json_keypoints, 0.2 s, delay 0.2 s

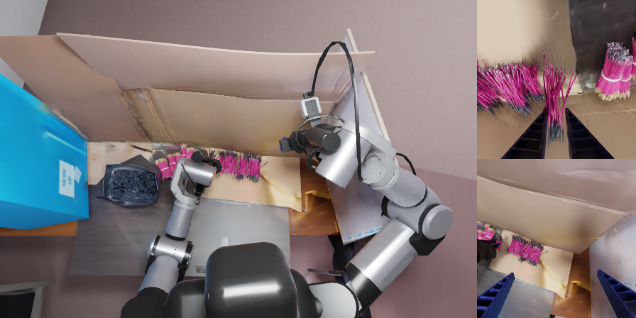R 439 -230 467, 57 6 -82, 13 -99 2, 103. L 519 66 83, 37 -9 -92, 35 94 5, 24. Camera 124 -14 1261, 31 -3 -95, -12 -99 -1
{"right": {"points": [370.8, -236.7, 565.5, 430.8, -168.4, 465.8, 446.4, -290.8, 467.7]}, "left": {"points": [474.9, 77.4, 193.4, 527.2, 86.9, 83.6, 511.7, 45.5, 81.5]}}

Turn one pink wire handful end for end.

{"left": {"points": [487.8, 72.6, 165.2, 536.1, 79.4, 53.8, 526.2, 41.3, 54.1]}}
